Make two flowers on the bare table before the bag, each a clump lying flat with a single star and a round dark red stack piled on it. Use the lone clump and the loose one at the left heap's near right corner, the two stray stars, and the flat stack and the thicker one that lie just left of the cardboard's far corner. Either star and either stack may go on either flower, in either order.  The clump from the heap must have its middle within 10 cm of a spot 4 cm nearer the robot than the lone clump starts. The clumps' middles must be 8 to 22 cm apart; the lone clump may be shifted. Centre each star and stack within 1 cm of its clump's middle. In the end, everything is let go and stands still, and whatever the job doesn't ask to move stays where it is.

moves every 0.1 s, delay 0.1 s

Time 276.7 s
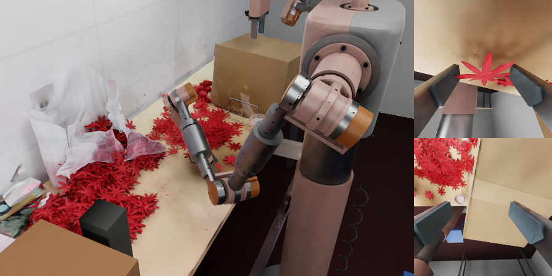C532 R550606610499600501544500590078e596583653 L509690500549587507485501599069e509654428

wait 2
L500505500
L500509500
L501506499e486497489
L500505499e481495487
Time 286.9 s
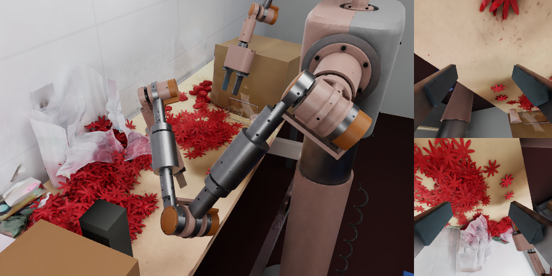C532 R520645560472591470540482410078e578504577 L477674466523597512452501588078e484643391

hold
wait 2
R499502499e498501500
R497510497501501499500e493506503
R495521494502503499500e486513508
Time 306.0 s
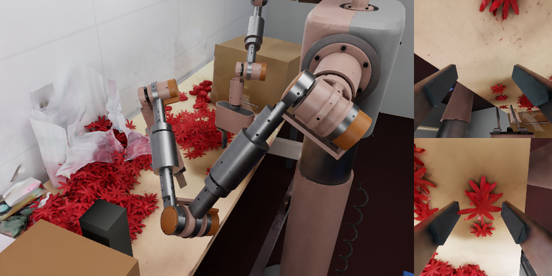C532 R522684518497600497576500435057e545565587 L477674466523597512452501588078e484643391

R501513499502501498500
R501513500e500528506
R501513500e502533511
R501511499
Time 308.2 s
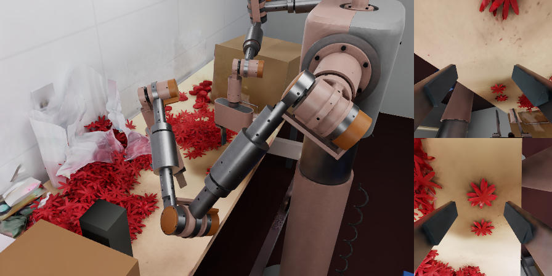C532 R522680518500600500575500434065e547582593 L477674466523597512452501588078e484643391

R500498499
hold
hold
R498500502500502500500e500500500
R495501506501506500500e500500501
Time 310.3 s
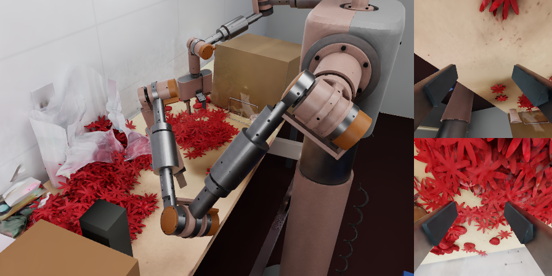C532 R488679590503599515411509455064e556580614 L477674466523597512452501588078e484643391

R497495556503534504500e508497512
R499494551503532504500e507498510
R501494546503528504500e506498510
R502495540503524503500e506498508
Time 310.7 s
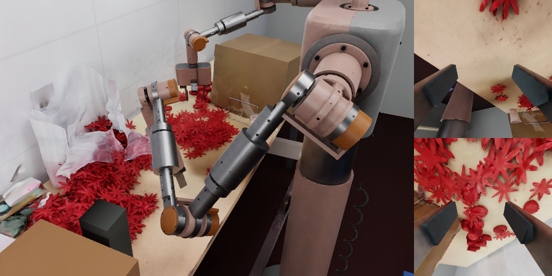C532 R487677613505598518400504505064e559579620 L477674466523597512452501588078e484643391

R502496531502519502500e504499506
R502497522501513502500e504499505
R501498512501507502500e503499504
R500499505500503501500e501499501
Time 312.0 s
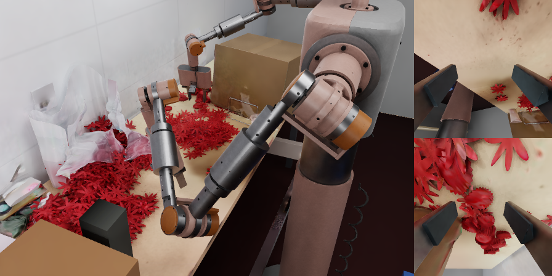C532 R489687625507598519405501531064e558580618 L477674466523597512452501588078e484643391

R500504500
hold
hold
hold
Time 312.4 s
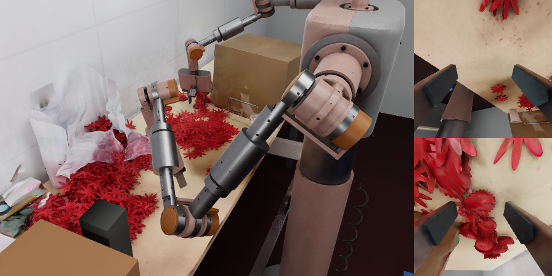C532 R489690626508598519405501531064e557581617 L477674466523597512452501588078e484643391

hold
R500504499
R500508498
R500510498
R500510499
R500508500
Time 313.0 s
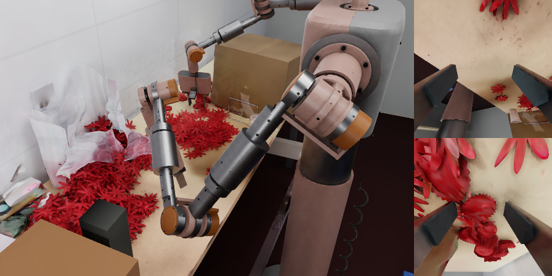C532 R489692625507598519405501531064e557583616 L477674466523597512452501588078e484643391

R501507500
R500504500500500501495
R500502500500500501495
R500502500500500500495
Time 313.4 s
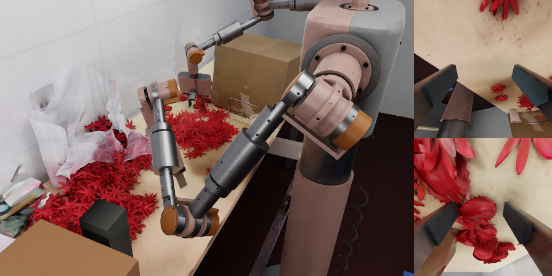C532 R489694625507598519405501531062e556584615 L477674466523597512452501588078e484643391

R499502499500501500495
R500502500500501500495
R500502500500500501495
R500502499500500501495
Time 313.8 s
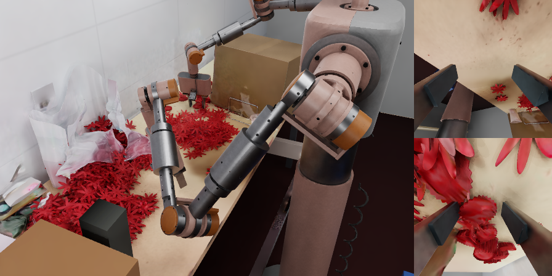C532 R489694625507598520405501531057e556584615 L477674466523597512452501588078e484643391

R500501499500500500495
R499501500500500500495
R499502500500501501495
R500502499500501501495
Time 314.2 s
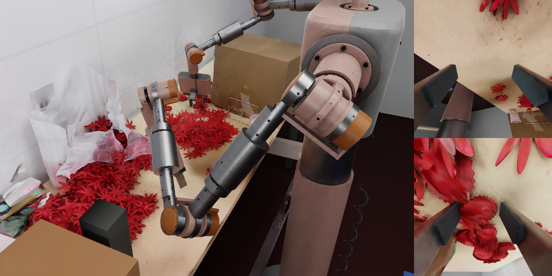C532 R489694625507598520405501531051e556584615 L477674466523597512452501588078e484643391

R500502499500500500495
R499501499500500500495
R499501499499500500495
R500502499499500500495
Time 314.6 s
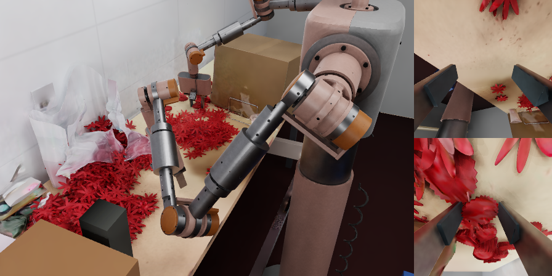C532 R489694625507598520405501531046e556584615 L477674466523597512452501588078e484643391

R500502499500501501495
R500502500500501501495
R500502499500500500495
R500501499500500500495
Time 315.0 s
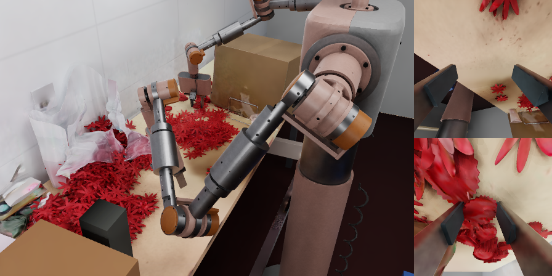C532 R489694625507598520405500531042e556584615 L477674466523597512452501588078e484643391

R500501499500500500495
R500502499500500500495
R500496500499500500508
R500490500
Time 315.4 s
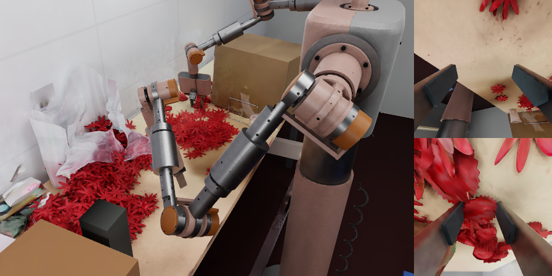C532 R489693625507598520405501531041e556583615 L477674466523597512452501588078e484643391

R500487499
R500486500
R499486500
R500486500
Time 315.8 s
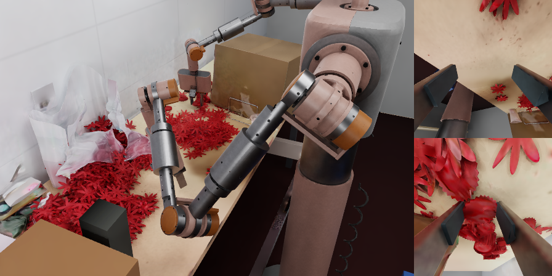C532 R488689625507598519405501531041e557580617 L477674466523597512452501588078e484643391

R500486500
R500486500
R500485500
R500485500
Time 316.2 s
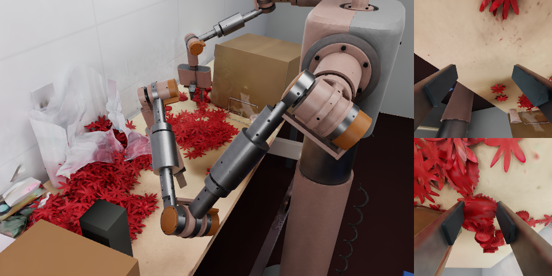C532 R488684625507598519405501531041e558577618 L477674466523597512452501588078e484643391

R499485500
R500486500
R500486500
R500486500
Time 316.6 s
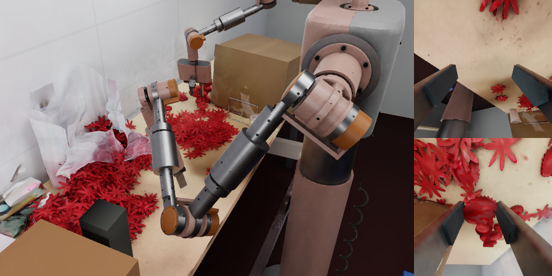C532 R488678625507598519405501531041e558573619 L477674466523597512452501588078e484643391

R500486500
R500485500
R500485500
R499485500
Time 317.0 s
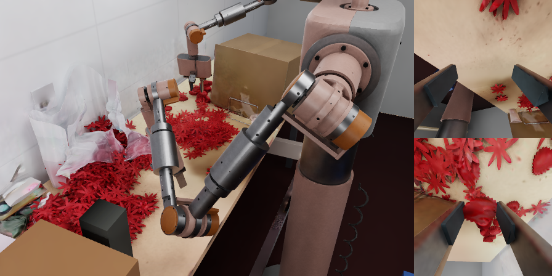C532 R488672625507598519405501531041e559569620 L477674466523597512452501588078e484643391

R500492500
R500498500
hold
hold
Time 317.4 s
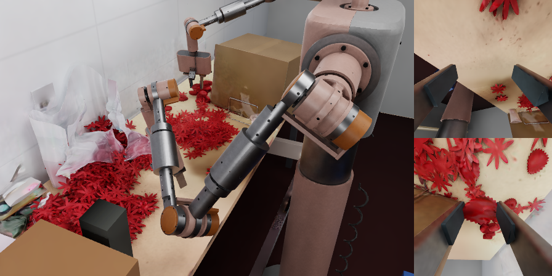C532 R488669625506598519405500531041e559567620 L477674466523597512452501588078e484643391

R499500497500499500500e500499500
R496502489500493500500e498499497
R493505478499486500500e496500495
R490507465498479500500e494500491
R487508453498473500500e492501488
R487510443498468500500e490501484
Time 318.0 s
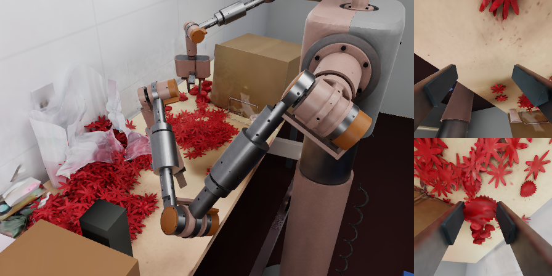C532 R485671614502598519400501507041e558567617 L477674466523597512452501588078e484643391

R489510435498464501500e490500483
R492511425497461501500e489501481
R497511419497458501500e489501478
R502511416497456501500e489502477
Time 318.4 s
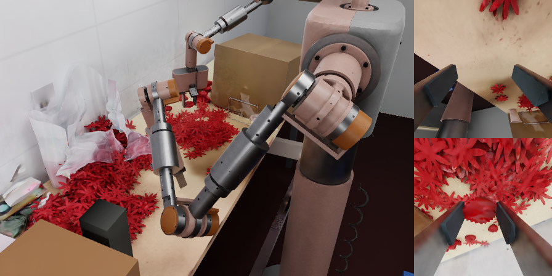C532 R481675586492599513412499453041e554567610 L477674466523597512452501588078e484643391

R509511413497455501500e489502476
R515510412497455501500e489502475
R522508414497456502500e491502476
R527506415496457503500e492501477
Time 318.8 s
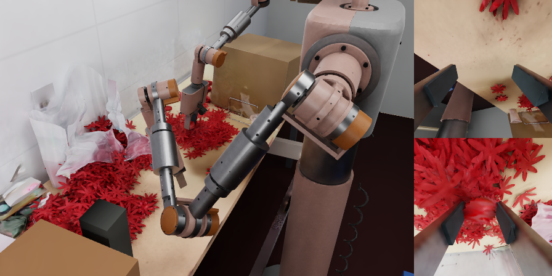C532 R484679550485599501461495408041e549568600 L477674466523597512452501588078e484643391

R532505421496459503500e493501477
R534504430497463503500e494502479
R534503438497467503500e494502480
R532502447497472502500e496501483
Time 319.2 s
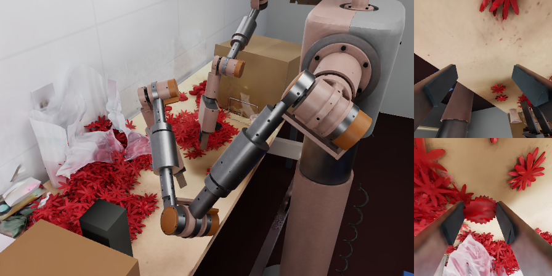C532 R497681519484598486519489402041e546569591 L477674466523597512452501588078e484643391

R528500458497477502500e497501486
R522500470498483502500e498500490
R514500483499490501500e499500494
R505500493499496500500e499500498
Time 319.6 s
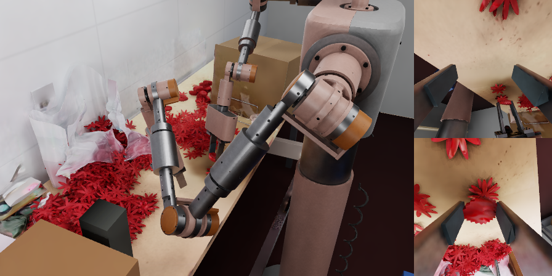C532 R507681504486597478547487413041e545569586 L477674466523597512452501588078e484643391

hold
hold
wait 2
R498506499
R496511498
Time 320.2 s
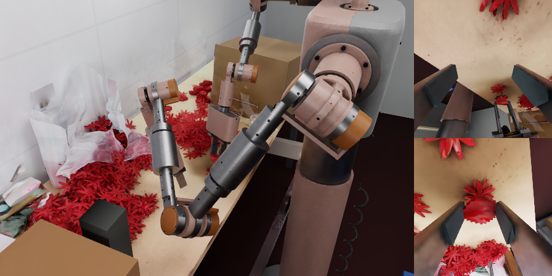C532 R508681502487597477549486414041e545570586 L477674466523597512452501588078e484643391

R497513499e500527504
R498513499e501532507
R500513499
R501513499
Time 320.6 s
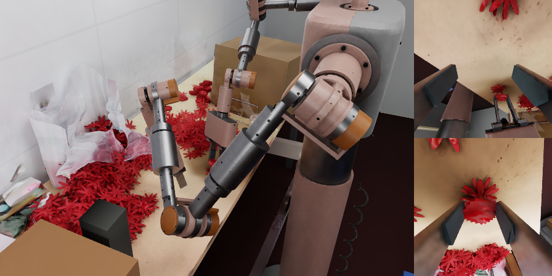C532 R507686501487596477549486414041e545578587 L477674466523597512452501588078e484643391

R501511500e502523504
R500509500e503526506
R500504499500501500514
R501501499500500500514
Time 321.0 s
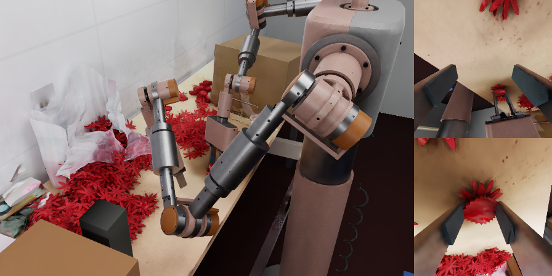C532 R507690501487596477549486414046e545585588 L477674466523597512452501588078e484643391

hold
hold
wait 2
R500495500
R500489500
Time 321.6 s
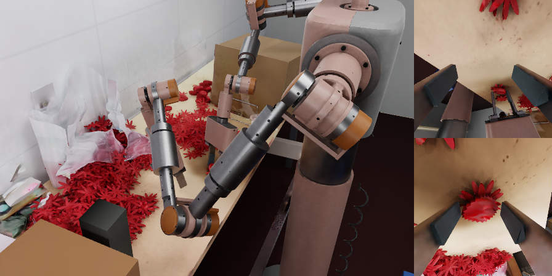C532 R507690501487596477549486414055e546586588 L477674466523597512452501588078e484643391

R499487500500500500509e502505506
R499486500500500500509e503509507
R500486498
R500486499
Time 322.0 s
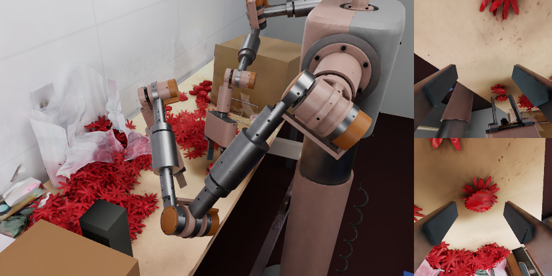C532 R506685501487596477549486414064e546587590 L477674466523597512452501588078e484643391

R500487500
R500487500e502504504
R500487500e502507505
R499486499
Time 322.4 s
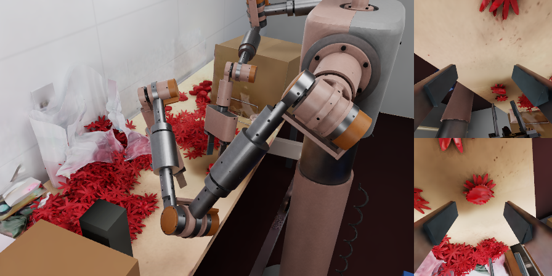C532 R506679502487597477549487414064e546586591 L477674466523597512452501588078e484643391

R500492499
R500498500
R500499500
hold
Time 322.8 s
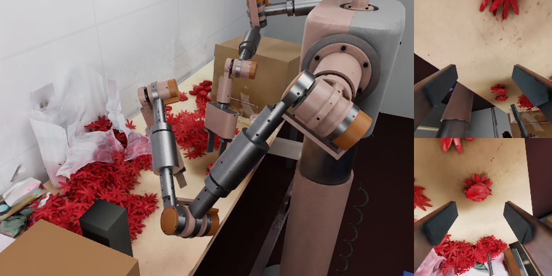C532 R506677501487596477549486414064e547586593 L477674466523597512452501588078e484643391

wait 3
R498501505e500499502
R493504520503500500500e502497507
R485507540506500499500e504494514
R479508560507499498500e506490521
R476507576508500498500e509486527
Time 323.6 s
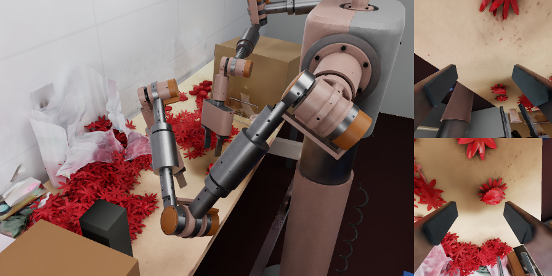C532 R503679512488598482551490415064e548584596 L477674466523597512452501588078e484643391

R476505589509500497500e511484531
R478502598509500496500e514483533
R482498603507501496500e517482535
R487493606506501496500e520480536
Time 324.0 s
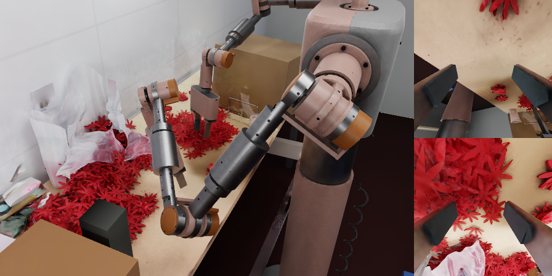C532 R494680549493600493554498416064e553578609 L477674466523597512452501588078e484643391

R492489604505501496500e521480534
R497486597503501497500e522481531
R501484586502501498500e522483528
R504484577e521485525
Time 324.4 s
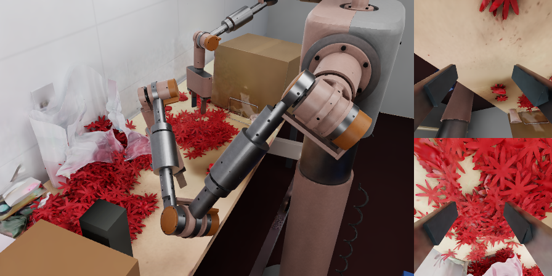C532 R491676589498600499555500417064e561570622 L477674466523597512452501588078e484643391

R506486562500501499500e518488520
R506489546e513491514
R504493527e508495508
R501497511e503498503
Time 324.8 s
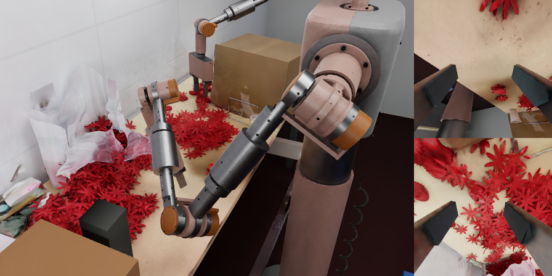C532 R493671613499600500554500416064e568566629 L477674466523597512452501588078e484643391

hold
hold
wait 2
R500514499499500499500e495504495
R499543500e485513485
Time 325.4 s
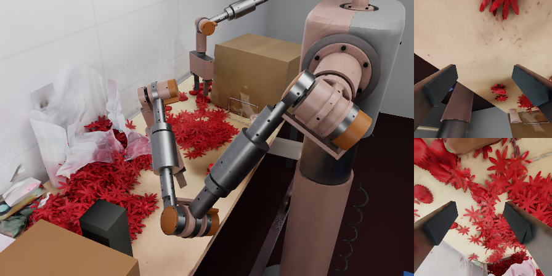C532 R493671614500600500554500416064e567566629 L477674466523597512452501588078e484643391

R497561502e478519477
R497549504e482517480
R499522503e492508490
R501506502
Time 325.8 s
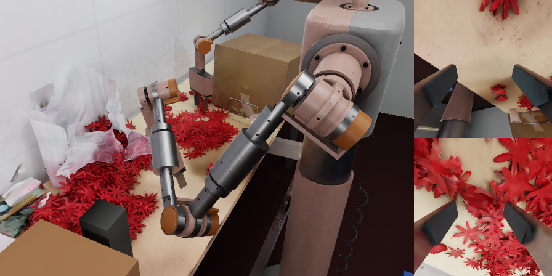C532 R493690615501600499554498416064e561571623 L477674466523597512452501588078e484643391

hold
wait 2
R498504499
R496508498
R497510498
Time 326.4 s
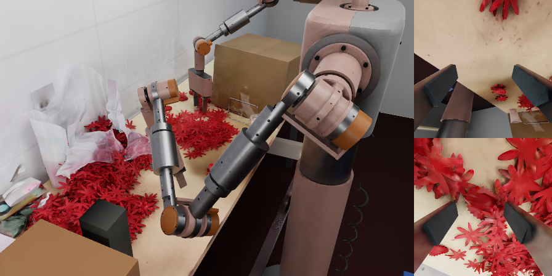C532 R492691615501600499554499416064e561572622 L477674466523597512452501588078e484643391

R499510499
R500508500
R500507500
R500504500
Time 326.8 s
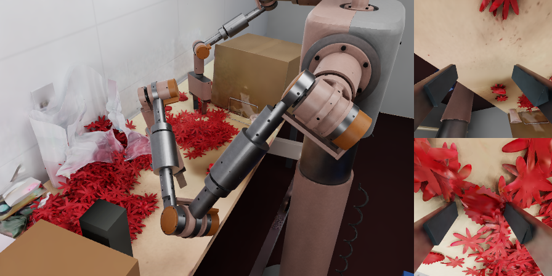C532 R492695615501600499554499416064e560575621 L477674466523597512452501588078e484643391

hold
R499501499501500501495
R499501499501500501495
R500501500500499500495
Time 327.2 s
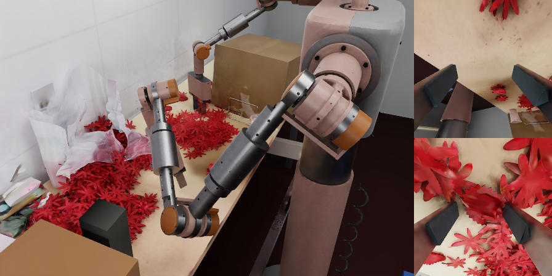C532 R491695615501600500553500415060e560575621 L477674466523597512452501588078e484643391

R500501500499500500495
R500501500500500500495
R500501499500500500495
R501501499500500500495
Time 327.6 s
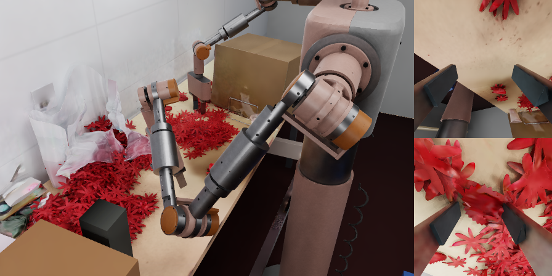C532 R491695615500600500554500416055e560575621 L477674466523597512452501588078e484643391

R501501499500500500495
R500501499500500500495
R500501500500500500495
R500500500500500500495
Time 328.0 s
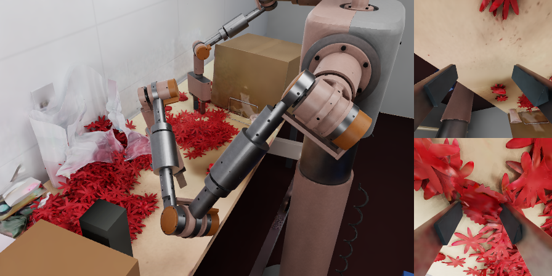C532 R491695615500600500554500416050e560575621 L477674466523597512452501588078e484643391

R500500500500500500495
R501501500500500500508
R500495500
R500489500
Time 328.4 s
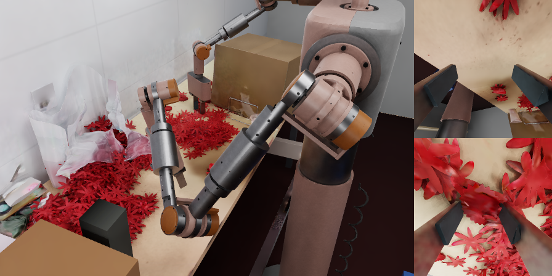C532 R491695615500600500554500416049e560575621 L477674466523597512452501588078e484643391

R500485500
R500485500
R499485501
R500485501
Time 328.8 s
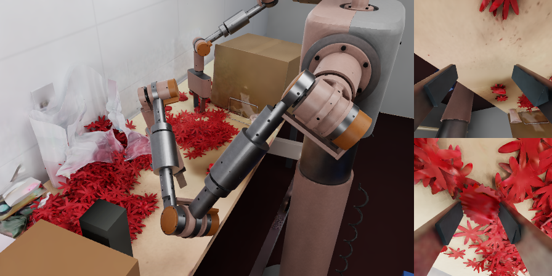C532 R491691614500600500554500416049e560572622 L477674466523597512452501588078e484643391

R500485501
R499485500
R499485500
R499484500
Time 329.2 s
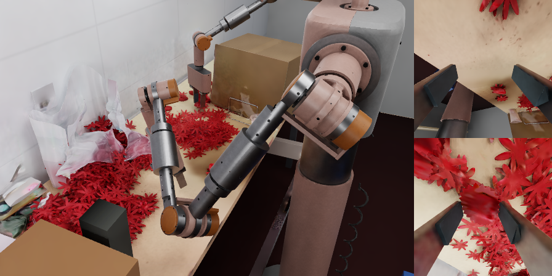C532 R491685614500600500554500416049e561568622 L477674466523597512452501588078e484643391

R499485500
R499485500
R500485501
R500485501
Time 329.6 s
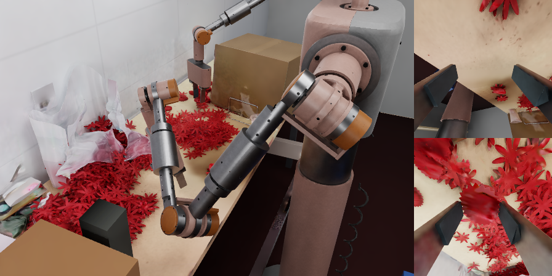C532 R491679614500600500554500416049e562564623 L477674466523597512452501588078e484643391

R499485500
R499485500
R499484500
R500485500
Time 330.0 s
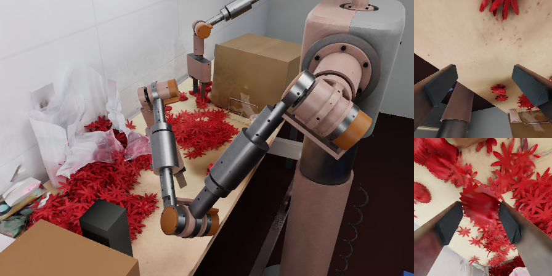C532 R491673614500600500554500416049e563560623 L477674466523597512452501588078e484643391

R499490500
R499496501
hold
hold
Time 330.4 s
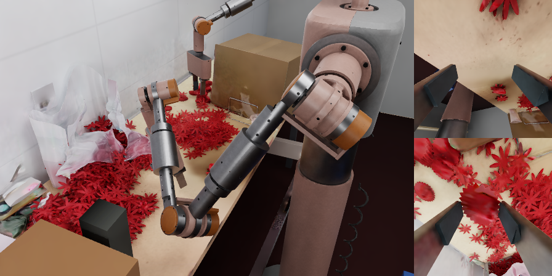C532 R491670614500600500554500416049e563558623 L477674466523597512452501588078e484643391

hold
R500503486500496500500e497501496
R502510449501486499500e487503483
R508519404502474497500e476505466
R520524366502463497500e468508451
R538524350501458499500e469509443
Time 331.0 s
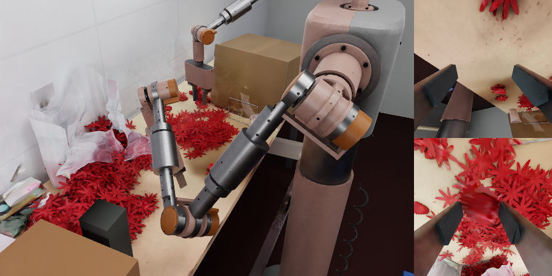C532 R493675589502600503574500433049e558559615 L477674466523597512452501588078e484643391

R529514405500473500500e482506464
R538510411499473500500e485506463
R554510396498467500500e483507453
R565508391496466499500e485508451
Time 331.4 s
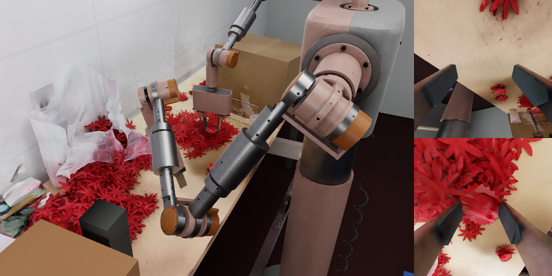C532 R508681543500600503596500473049e549562598 L477674466523597512452501588078e484643391

R545504436497479500500e492505469
R519501474499491500500e497502487
R504500495
hold
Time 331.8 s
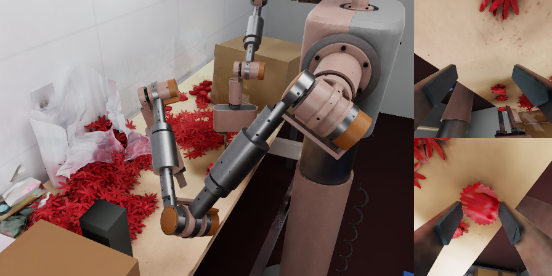C532 R523683519501600499600499498049e545564585 L477674466523597512452501588078e484643391

hold
hold
R500505499
R500510499
R501513499e499527509
